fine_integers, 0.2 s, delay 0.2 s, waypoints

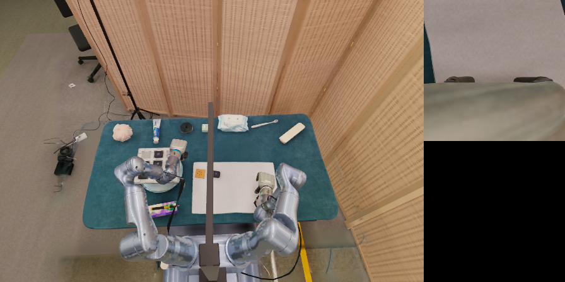R 337 -251 83, 12 46 -88, 97 -25 0, 56, tips -21 88 126, -35 133 145, -32 80 87, -47 77 77, -62 78 66. L 517 142 130, -2 -17 -99, 98 -17 1, 40, tips 0 89 122, 17 126 143, 24 77 98, 36 78 78, 52 78 69. Camera -129 -8 1287, 53 -1 -85, -3 -100 -1
33684,-25120,8254,-22031,-17042,-5502,5613,-2131,8822,12605,-3529,13252,14527,-3212,8011,8734,-4683,7708,7713,-6171,7796,6647,51694,14187,13003,23106,19383,-1848,3978,22,8886,12249,1747,12553,14264,2433,7683,9807,3625,7773,7846,5201,7785,6946

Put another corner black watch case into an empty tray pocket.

33661,-25168,8229,-22167,-16927,-5551,6065,-2083,8981,12455,-3529,13202,14522,-3212,8011,8734,-4683,7709,7712,-6171,7796,6647,53357,19135,13503,22584,19946,-1783,2197,23,8878,12258,1747,12553,14264,2433,7683,9806,3623,7774,7841,5200,7785,6944
